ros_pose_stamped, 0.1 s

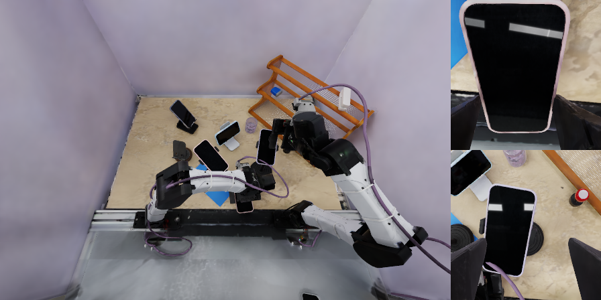R 249 -203 305, 81 7 -59, 3 -100 -8, 89. L 86 -74 47, 20 2 -98, 13 -99 1, 76. Camera -108 12 855, 48 0 -88, 0 -100 1
right_pose: {position: {x: 0.2493, y: -0.2034, z: 0.3047}, orientation: {x: -0.891, y: 0.007, z: -0.453, w: 0.042}}
right_gripper: {position: 0.0891}
left_pose: {position: {x: 0.0862, y: -0.0735, z: 0.0472}, orientation: {x: -0.993, y: -0.065, z: -0.103, w: 0.002}}
left_gripper: {position: 0.0756}

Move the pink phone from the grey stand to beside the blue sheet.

right_pose: {position: {x: 0.2492, y: -0.2035, z: 0.3046}, orientation: {x: -0.891, y: 0.007, z: -0.452, w: 0.042}}
right_gripper: {position: 0.0892}
left_pose: {position: {x: 0.0931, y: -0.0672, z: 0.0378}, orientation: {x: -0.993, y: -0.059, z: -0.100, w: 0.015}}
left_gripper: {position: 0.0350}
